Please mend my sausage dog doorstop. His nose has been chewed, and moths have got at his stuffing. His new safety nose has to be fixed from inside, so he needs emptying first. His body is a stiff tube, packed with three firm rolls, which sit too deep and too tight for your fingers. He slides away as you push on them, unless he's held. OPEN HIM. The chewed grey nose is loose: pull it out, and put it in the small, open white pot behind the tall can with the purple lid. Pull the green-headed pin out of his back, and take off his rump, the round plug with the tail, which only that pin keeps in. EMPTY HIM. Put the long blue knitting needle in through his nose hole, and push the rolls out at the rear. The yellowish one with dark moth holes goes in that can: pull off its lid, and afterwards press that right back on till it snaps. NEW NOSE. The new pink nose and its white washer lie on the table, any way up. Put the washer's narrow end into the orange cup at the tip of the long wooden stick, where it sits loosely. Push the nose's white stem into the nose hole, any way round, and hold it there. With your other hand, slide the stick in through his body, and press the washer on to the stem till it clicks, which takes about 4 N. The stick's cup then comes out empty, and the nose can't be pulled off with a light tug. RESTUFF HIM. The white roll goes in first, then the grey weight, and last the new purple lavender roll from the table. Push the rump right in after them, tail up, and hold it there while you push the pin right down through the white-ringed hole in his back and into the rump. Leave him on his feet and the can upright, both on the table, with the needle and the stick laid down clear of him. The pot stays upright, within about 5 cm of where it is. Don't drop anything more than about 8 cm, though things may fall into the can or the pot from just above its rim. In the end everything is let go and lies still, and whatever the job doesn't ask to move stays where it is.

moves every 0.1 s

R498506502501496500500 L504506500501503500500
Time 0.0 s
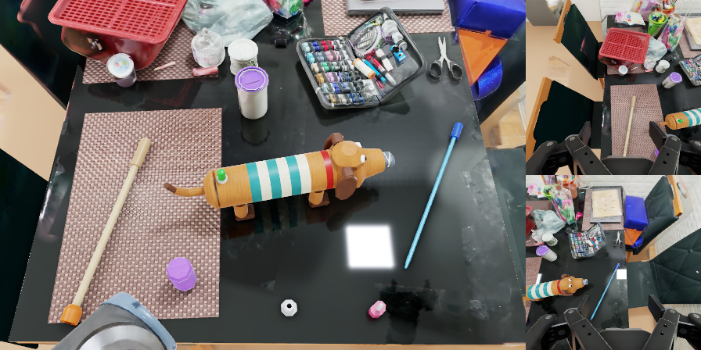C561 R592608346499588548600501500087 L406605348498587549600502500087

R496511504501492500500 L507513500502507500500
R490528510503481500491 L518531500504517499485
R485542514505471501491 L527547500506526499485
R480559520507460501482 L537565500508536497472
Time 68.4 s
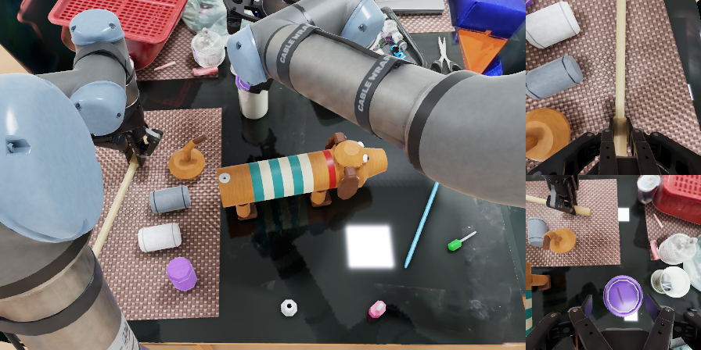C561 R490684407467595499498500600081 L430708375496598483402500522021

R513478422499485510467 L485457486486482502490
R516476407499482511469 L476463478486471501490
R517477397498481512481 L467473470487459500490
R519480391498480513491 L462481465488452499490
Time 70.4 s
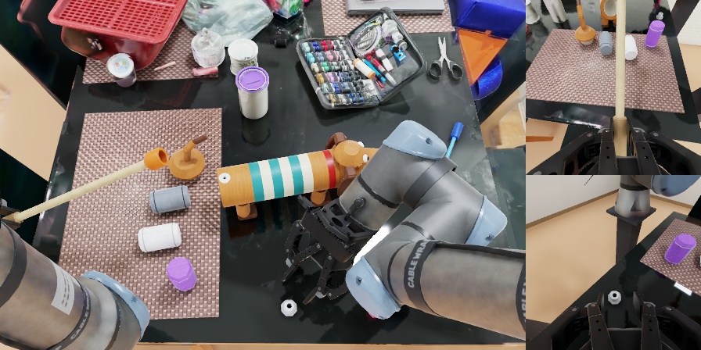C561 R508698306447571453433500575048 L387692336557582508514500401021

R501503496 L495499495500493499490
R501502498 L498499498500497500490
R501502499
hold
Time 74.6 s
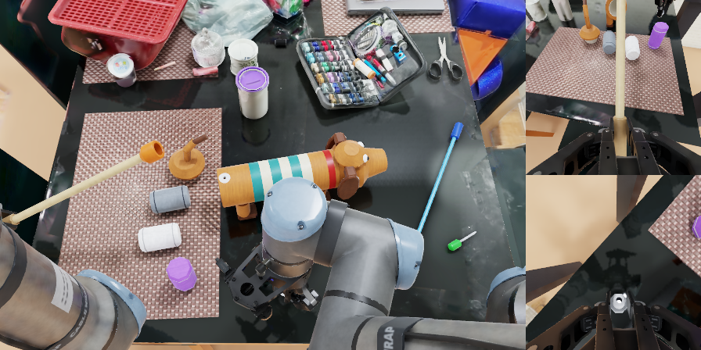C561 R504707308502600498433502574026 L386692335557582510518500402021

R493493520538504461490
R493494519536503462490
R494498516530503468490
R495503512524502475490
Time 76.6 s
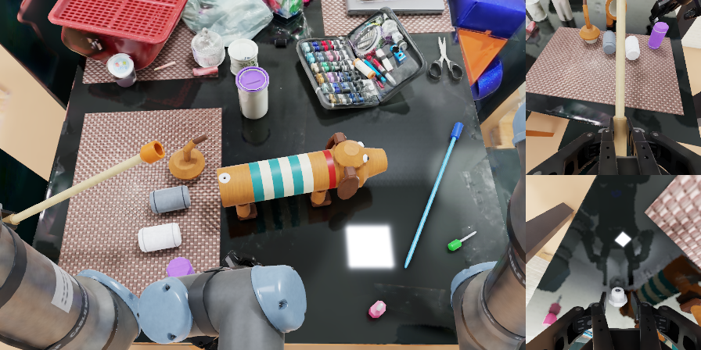C561 R501710314543583536436500577041 L386692335557582510518500402021

R504475503497500503500
R506465505494500507500
R507466505486500516500
R507471505480500525500
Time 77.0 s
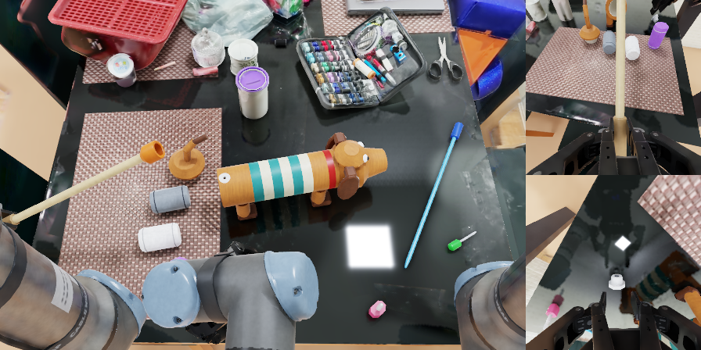C561 R502703315538587531436500577041 L386692335557582510518500402021

R508479505474500532507
R507484505470500538507
R506487505470500539507
R505489504471499538507
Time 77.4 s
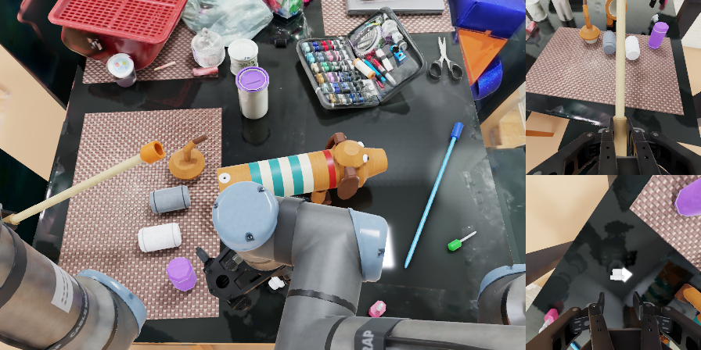C561 R504699316512599508437501578048 L386692335557582510518500402021

R504490504476499532500
R503492503482499525500
R502494502488500517500
R502496501493500510500
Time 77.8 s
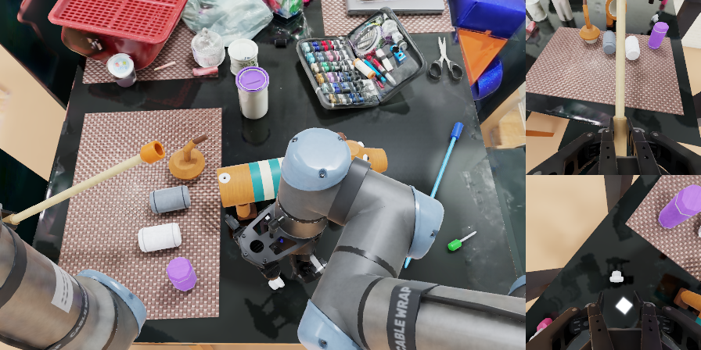C561 R505697317490599491436500577048 L386692335557582510518500402021

R501498500496500505500
hold
hold
hold
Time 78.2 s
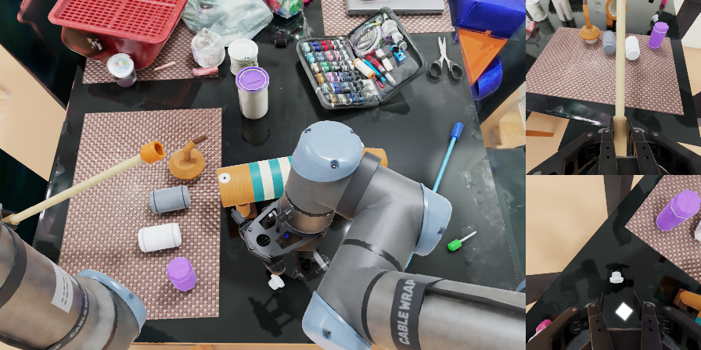C561 R505697317487598489436500577048 L386692335557582510518500402021

hold
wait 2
R499506499
R498511498
R496521496
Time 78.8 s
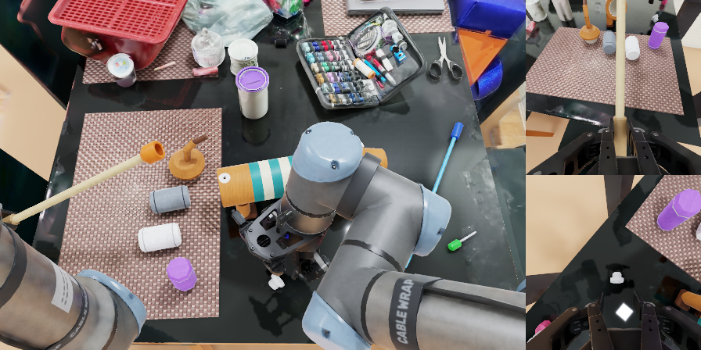C561 R505698317486598488436500577048 L386692335557582510518500402021

R494529494
R493532494
R493532494
R495529495
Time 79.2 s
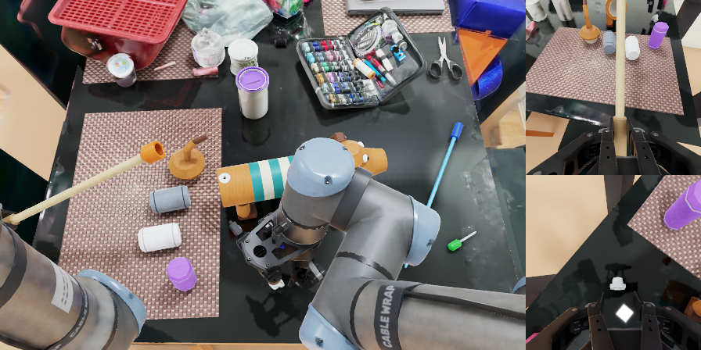C561 R503705315486598488436500577048 L386692335557582510518500402021

R496525496
R497518498
R498512499
R499506500
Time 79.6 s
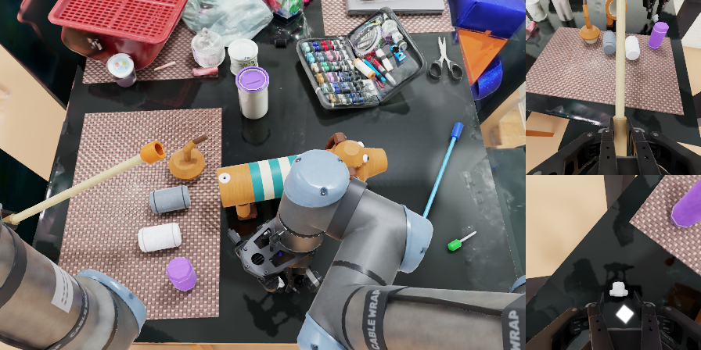C561 R503710315486598488436500577048 L386692335557582510518500402021

R499503500
R500501500501501500460
R500500500501501500460
R500500500501501500460
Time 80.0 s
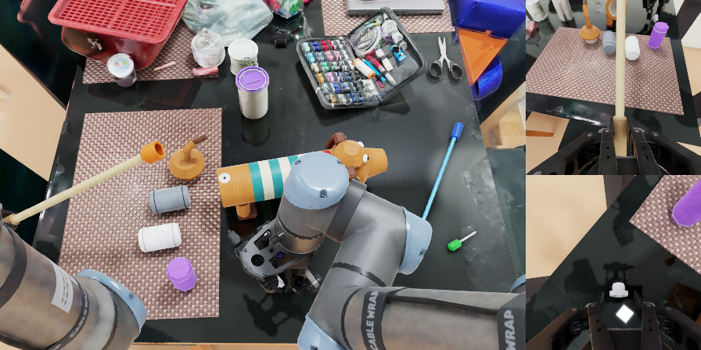C561 R503711315487598489437500577041 L386692335557582510518500402021

hold
R499499500500500500466
R499499500500500500474
R500499500500500500474
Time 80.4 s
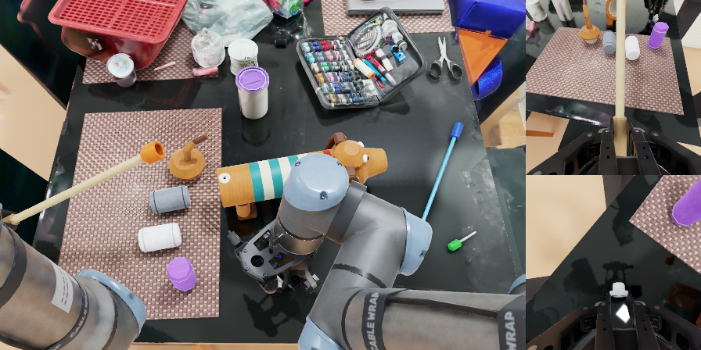C561 R503711315487598489437500578027 L386692335557582510518500402021

R500499500500500500474
R500493501
R499486501
R496469506500502500490
R493453511500503500490
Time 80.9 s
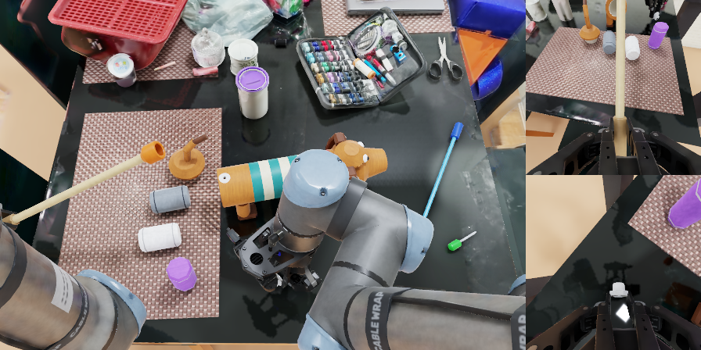C561 R502707315487599489437500578027 L386692335557582510518500402021

R485438523501508499490
R479428534501512498490
R473421543502516497490
R469418549502519497490
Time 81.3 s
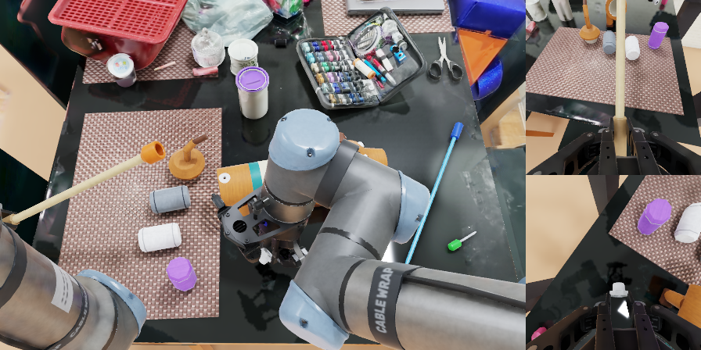C561 R497691322487599491444500583027 L386692335557582510518500402021

R468416552502520497490
R467415553502521497490
R466415554501521496490
R466416554501521496490
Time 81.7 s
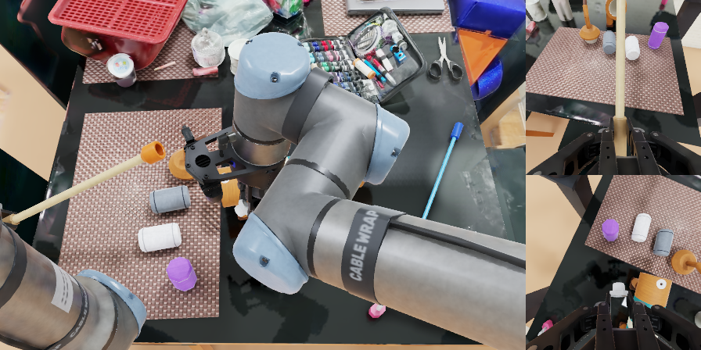C561 R489671335488599495459500591027 L386692335557582510518500402021

R466417554501520496490
R466418554501520496490
R464435544501517497490
R462452535501514497490
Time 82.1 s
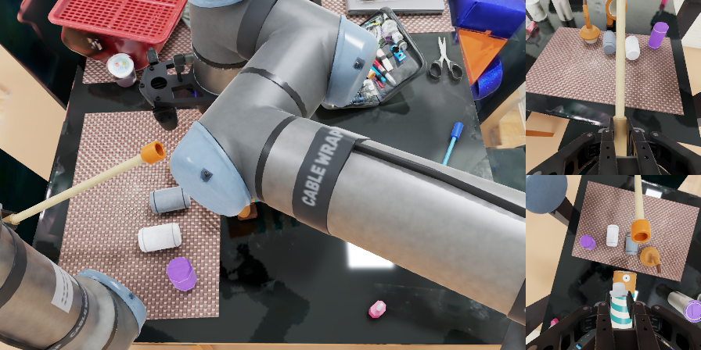C561 R480652347491600498475500597027 L386692335557582510518500402021

R465473522500510498490
R468489513500506499490
R477498506500503499490
R485502503
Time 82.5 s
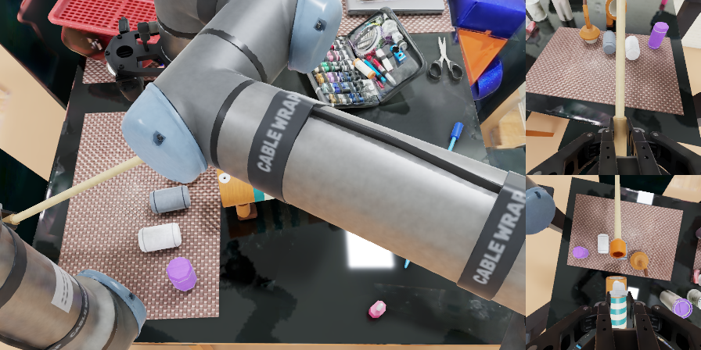C561 R473647351492600498481500598027 L386692335557582510518500402021

R491502501
R496502501
R498502500
R499502500
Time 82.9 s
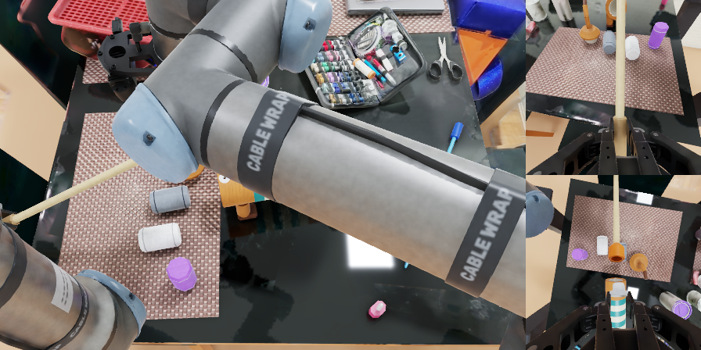C561 R471647351492600499481500598027 L386692335557582510518500402021

hold
hold
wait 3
R494503499500501501490
R488507497499501502490
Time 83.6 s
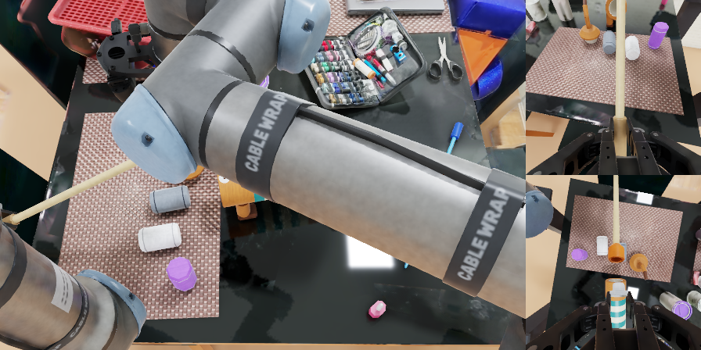C561 R471647351492600499481500598027 L386692335557582510518500402021

R480512495499501503490
R475517492499501503490
R475516493
R476515493
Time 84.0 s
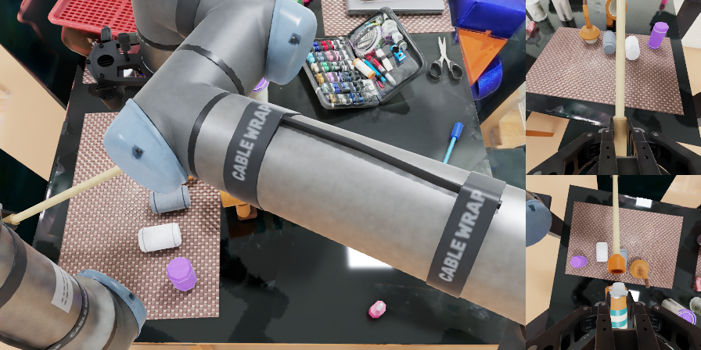C561 R465650350490599498482500598027 L386692335557582510518500402021

R479513494
R482511495
R487508497
R491505498
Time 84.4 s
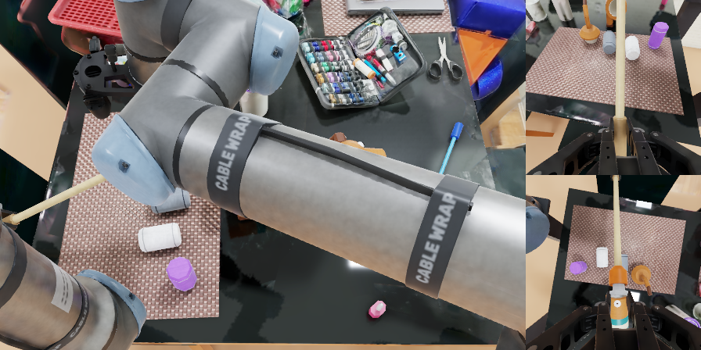C561 R461653348490599498482500598027 L386692335557582510518500402021

R494502499500500501519
R497500499500500501519
R498500500500500501519
R499500500500500500519
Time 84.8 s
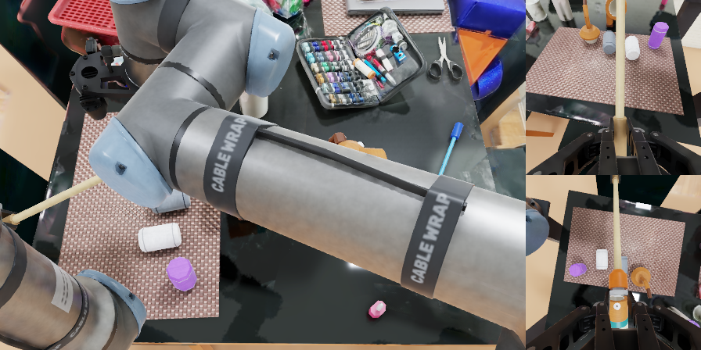C561 R460653348489599498482500598038 L386692335557582510518500402021

R500500499500500500515
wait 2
R502493500
R502485500
R509474498499499501500
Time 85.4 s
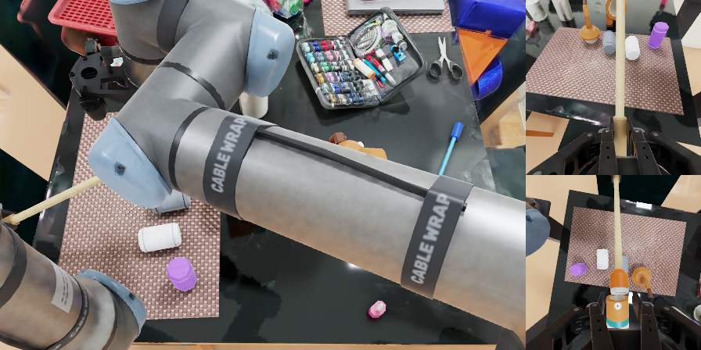C561 R460653348489599498482500598045 L386692335557582510518500402021

R514465496499498503500
R531479487499495506500 L501501500500500503490
R546497478498492510500 L501502500499500505490
R562519469497488513500 L503503500498499512490
